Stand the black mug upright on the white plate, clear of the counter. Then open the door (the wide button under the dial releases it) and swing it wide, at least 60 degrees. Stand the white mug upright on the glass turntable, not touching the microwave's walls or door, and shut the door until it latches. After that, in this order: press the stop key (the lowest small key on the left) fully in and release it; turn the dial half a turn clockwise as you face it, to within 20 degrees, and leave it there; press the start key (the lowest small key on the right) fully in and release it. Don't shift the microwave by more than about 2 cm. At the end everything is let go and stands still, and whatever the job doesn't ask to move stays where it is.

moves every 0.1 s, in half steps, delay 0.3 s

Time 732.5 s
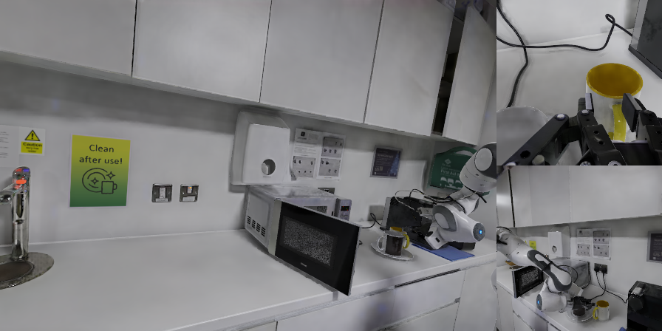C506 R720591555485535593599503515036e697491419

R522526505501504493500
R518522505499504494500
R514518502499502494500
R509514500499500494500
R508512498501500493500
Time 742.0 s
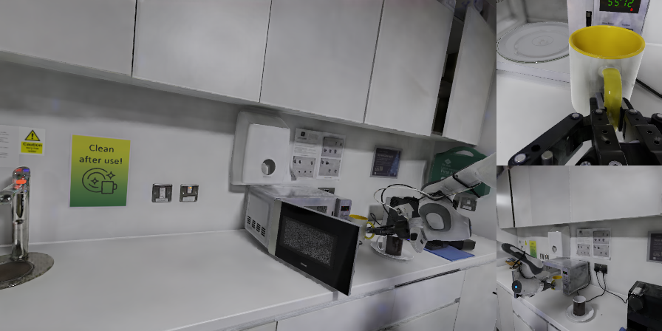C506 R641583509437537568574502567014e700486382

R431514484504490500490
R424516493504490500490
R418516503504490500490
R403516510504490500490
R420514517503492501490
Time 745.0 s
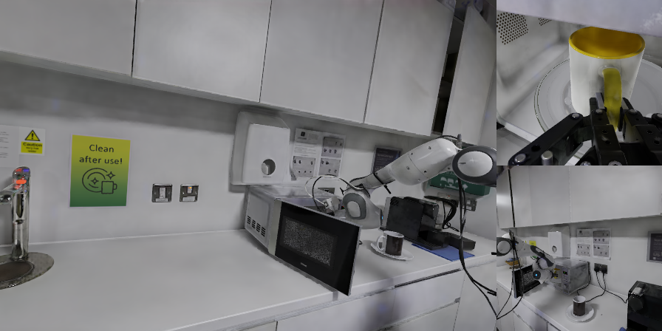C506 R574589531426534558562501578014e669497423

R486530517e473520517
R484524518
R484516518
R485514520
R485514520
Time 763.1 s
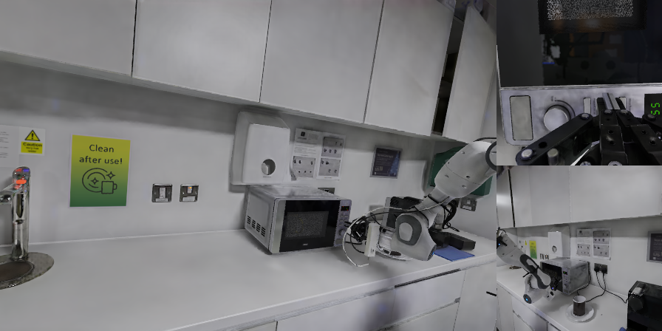C506 R626583530438502578502400504000e687488410

R508532503501506493500
R507528501501506493500
R508526498499506494500
R507524497499504494500
R509522496499504494500
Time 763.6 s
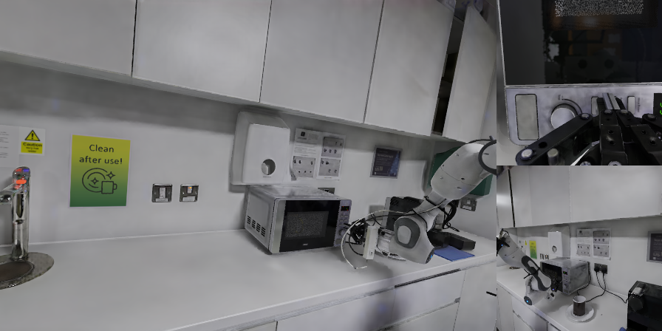C506 R626586531438501579501400503000e685489412

R507520497499504494500
R506514495
R504508494
R504504494
R504500494
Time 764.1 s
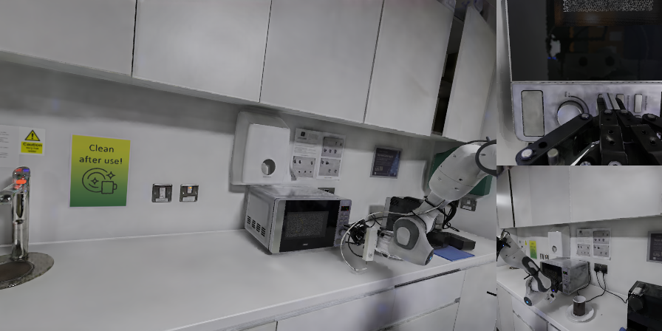C506 R626588531440502580499400502000e684489413

R503500497
R503498497
R501496497
R501496497
R501496497
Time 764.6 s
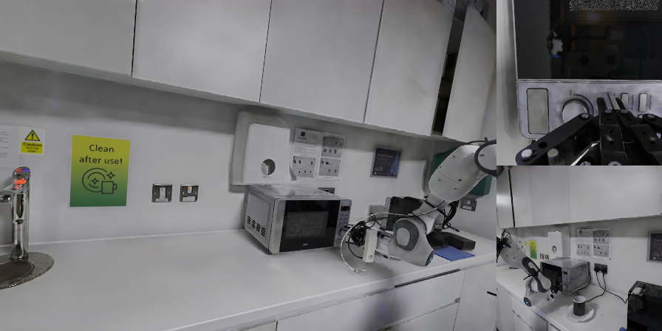C506 R627589531440503580498400503000e684490414

R501496497
R501496497
R501496497
R501496497
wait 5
R490504511
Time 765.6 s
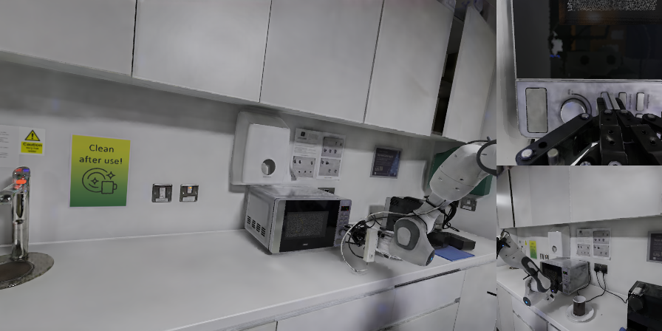C506 R627588530440503580498400503000e684489413

R484504518
R483504521
R480506529
R482508533
R482512533
R483514530
R485516529
R485516529
R485514529
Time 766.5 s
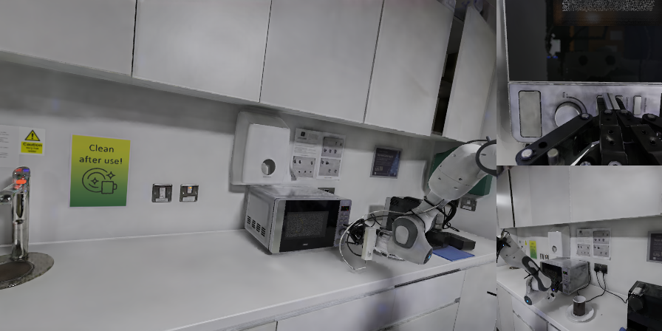C506 R625587532440502580498400502000e684490414

R485514529
R484514527
R484514527
R484516527
R485516525
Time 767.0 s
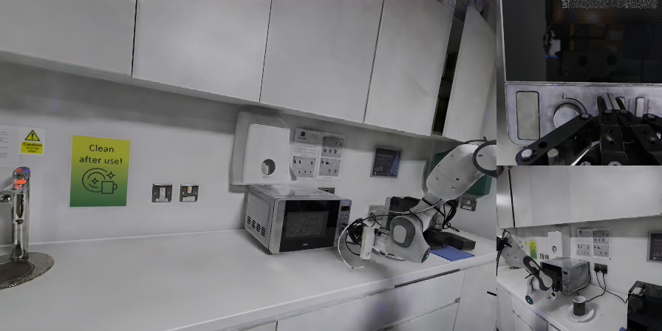C506 R625587534440503580498400502000e683490415

R486516522
R487516519
R489514518
R490512516
R492510510
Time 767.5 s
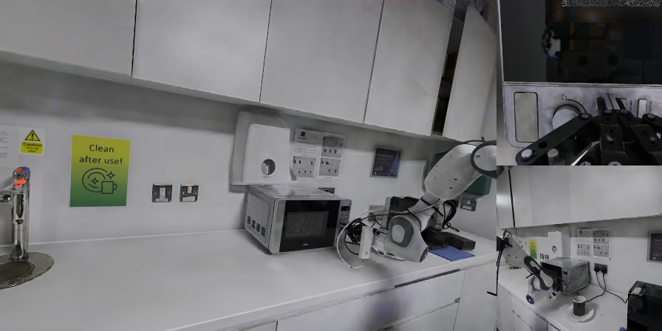C506 R624587535440503580498400502000e682490416

R493506510
R493504510
R493504510
R493504510
R493504510
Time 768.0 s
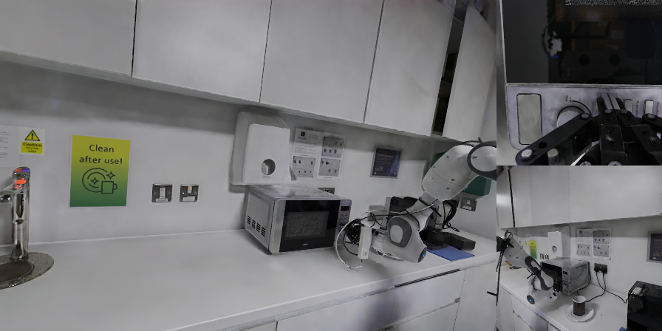C506 R624589536440503580498400503000e681491417

R493504510
R493504510
R493504510
R493504510
R493504510
R501504493
R509504476
R512504468
R515502460
R526506451501500502540
R538508443503500501540
R544518457503502503540
R546522475505502502534
R541520488507502501525
R528516503507502501516
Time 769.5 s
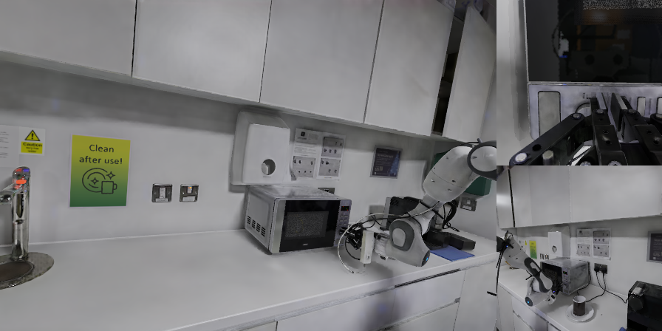C506 R626594532441507580497400506021e681491417

R516512510507502501507
R508506516507502501500
R503498521507502501500
R501494522507502501500
R499492518507502501500
